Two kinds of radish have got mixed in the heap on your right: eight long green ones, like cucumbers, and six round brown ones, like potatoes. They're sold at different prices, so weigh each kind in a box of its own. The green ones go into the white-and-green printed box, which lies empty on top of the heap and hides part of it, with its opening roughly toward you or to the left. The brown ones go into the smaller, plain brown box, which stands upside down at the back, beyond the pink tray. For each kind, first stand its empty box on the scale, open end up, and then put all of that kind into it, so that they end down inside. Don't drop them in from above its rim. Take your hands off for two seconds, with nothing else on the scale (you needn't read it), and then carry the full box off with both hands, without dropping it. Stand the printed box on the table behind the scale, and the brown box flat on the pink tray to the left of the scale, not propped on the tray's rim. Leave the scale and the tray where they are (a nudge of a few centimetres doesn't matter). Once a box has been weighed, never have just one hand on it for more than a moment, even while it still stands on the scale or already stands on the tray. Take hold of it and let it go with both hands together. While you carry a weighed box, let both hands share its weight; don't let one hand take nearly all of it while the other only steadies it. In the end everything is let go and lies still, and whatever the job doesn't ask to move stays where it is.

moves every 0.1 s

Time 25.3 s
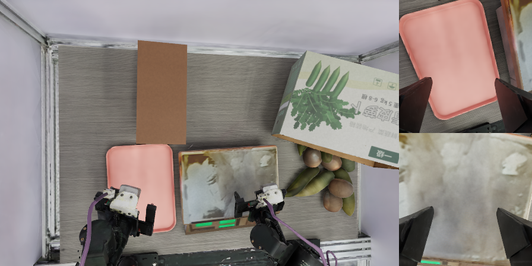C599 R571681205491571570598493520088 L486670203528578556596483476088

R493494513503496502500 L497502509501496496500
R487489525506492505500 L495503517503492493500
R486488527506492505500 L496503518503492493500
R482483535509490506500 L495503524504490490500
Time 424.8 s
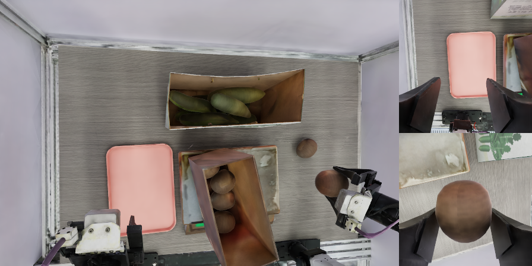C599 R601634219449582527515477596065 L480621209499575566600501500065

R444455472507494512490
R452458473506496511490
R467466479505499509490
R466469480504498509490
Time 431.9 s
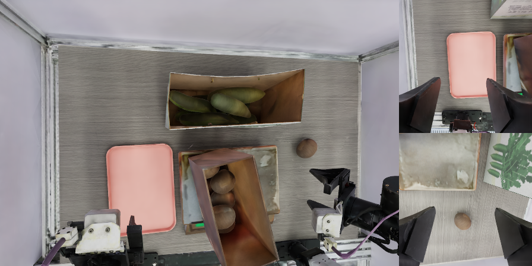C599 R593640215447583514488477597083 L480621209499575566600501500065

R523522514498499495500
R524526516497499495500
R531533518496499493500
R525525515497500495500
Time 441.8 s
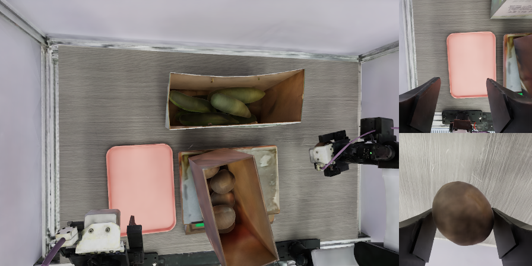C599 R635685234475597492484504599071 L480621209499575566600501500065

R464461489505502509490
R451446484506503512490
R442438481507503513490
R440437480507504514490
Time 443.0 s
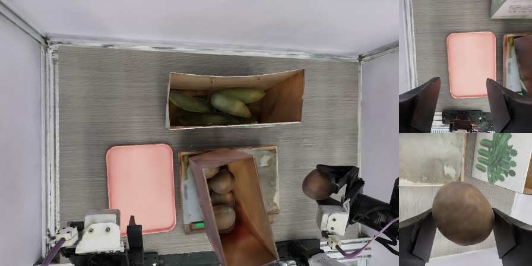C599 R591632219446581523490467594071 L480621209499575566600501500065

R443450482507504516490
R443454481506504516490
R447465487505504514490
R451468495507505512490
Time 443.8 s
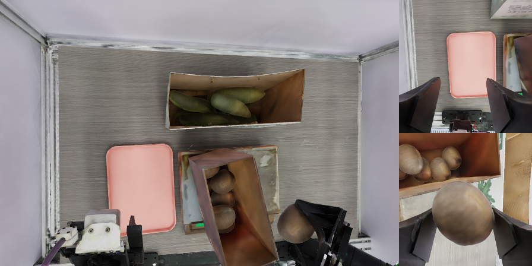C599 R565614205432568529495457590071 L480621209499575566600501500065

R449492510507502506490
R448505511504501503490
R451519514501501499490
R454529517498501495490
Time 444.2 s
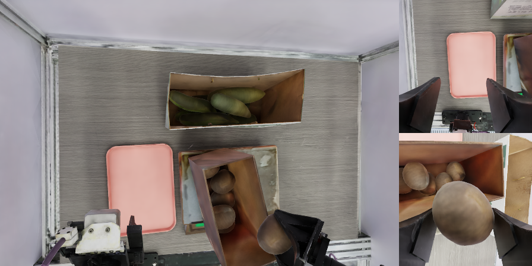C599 R555616201431568526491456590071 L480621209499575566600501500065

R464540517495501492490
R472548517493501489490
R482550513492501487490
R485548511492501487490
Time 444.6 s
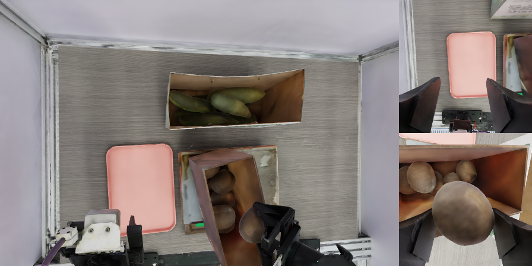C599 R550626202439577519485465593071 L480621209499575566600501500065

R484547511492500487490
R484547511493500487490
R486542511494500489490
R487533510496500491490
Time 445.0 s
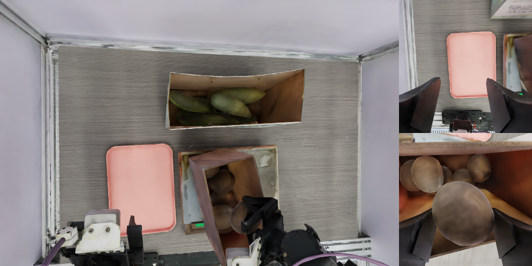C599 R548636202447584511481475595071 L480621209499575566600501500065

R488528509497500493490
R487527510498500493490
R486523511499500495490
R487520510500500496490
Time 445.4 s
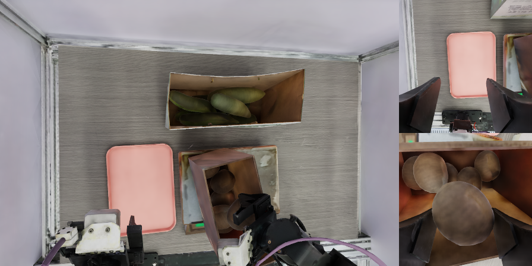C599 R548642202453588507480482596071 L480621209499575566600501500065

R487518510500500496490
R487518510500500496490
R486518510500500497490
R487516510501500497514
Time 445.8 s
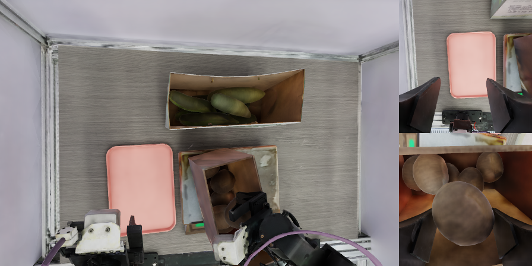C599 R547644202455589505479484596071 L480621209499575566600501500065

R489513510502500498513
R489511509502500498512
R489512509
R489512509
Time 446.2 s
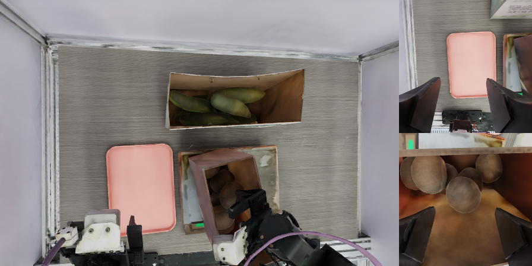C599 R547644203454589506479483596084 L480621209499575566600501500065

R490513509
R492511508
R496506506
R499501503
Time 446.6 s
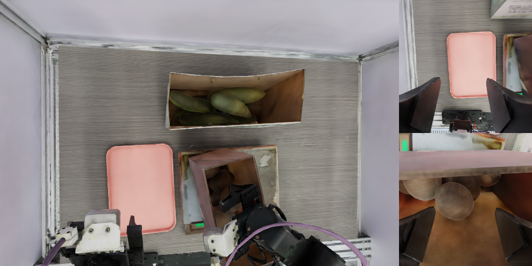C599 R544647205457590506479483596084 L480621209499575566600501500065

R500498500
R501498499
R502499498
R502499498
R502499498
R502499498
R502499498
R502499498
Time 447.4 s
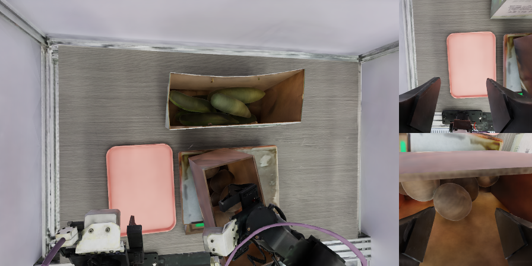C599 R544647205456590507479482596084 L480621209499575566600501500065

R502499498
R502498498
R502497498
R501496498
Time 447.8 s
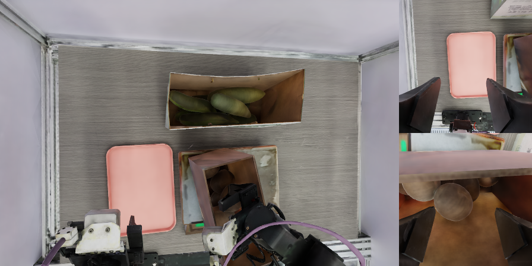C599 R544648205457590506479483596084 L480621209499575566600501500065

R501496499
R501497499
R501497499
R501497499
R500498499
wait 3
R499486501503500505500
R499473502507501510500
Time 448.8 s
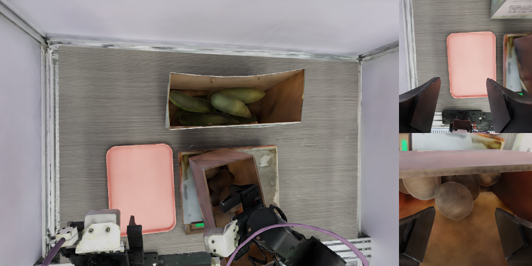C599 R545647205456590507479482596084 L480621209499575566600501500065

R500458503510502515500
R499448505512502518500
R498449506512502518500
R495454507511502517500
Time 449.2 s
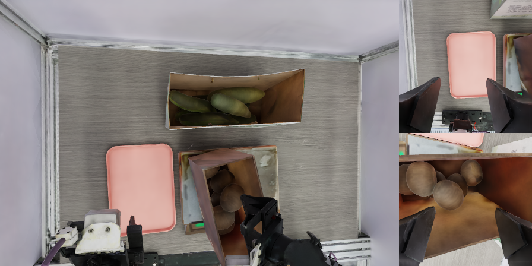C599 R546631203442580517482468593084 L480621209499575566600501500065

R494457509510503517500
R495456508509503518500
R499455498503501521500
R504456488498498522500
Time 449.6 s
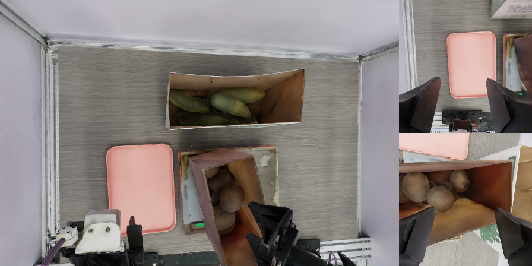C599 R546619202431569522488459591084 L480621209499575566600501500065

R504465485495496520500
R507479477489493518492 L510497501501496499500
R507494472483491516492 L520494503502492499500
R502502481484492511494 L519494503502492499500
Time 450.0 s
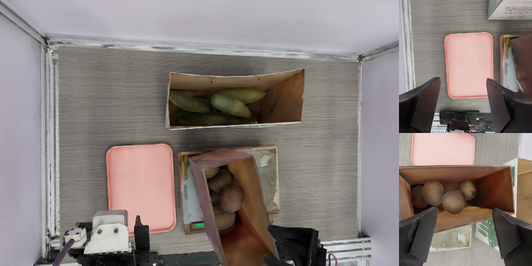C599 R553612193420559512489466593076 L485620209499574567600501500065

R500502482485492512485 L524492505504489498500
R498502482485492512485 L526493505504485498500
R501510482484492510489 L530491505505484499500
R504507481484492510493 L535492505506486498493
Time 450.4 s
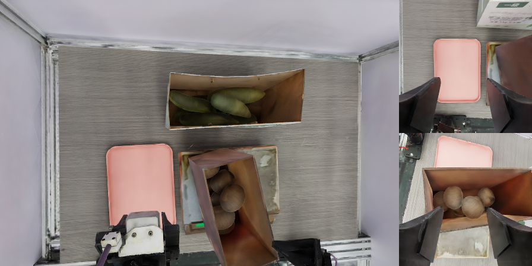C599 R556613185415552499486478596060 L496617211497571570600498505064

R504506481485491511494 L532496505506486499493
R504509480484491510495 L532497504506487499494
R500509488487493507500 L521496503505489500500
R500511489487494507500 L521499504506489500500
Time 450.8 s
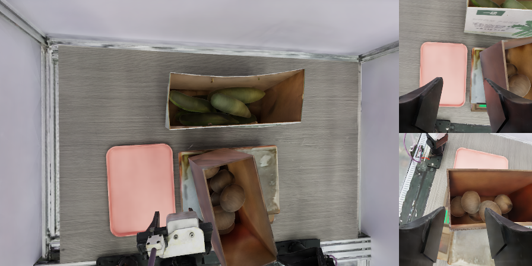C599 R560613178411544488481487597055 L509616212495568573599496510058

R501514489487494507500 L523503503506489500500
R504520488485494506500 L529503503506490500500
R503514492488495505500 L526504504505492500500
R500510497491496504500 L521507507504493501500
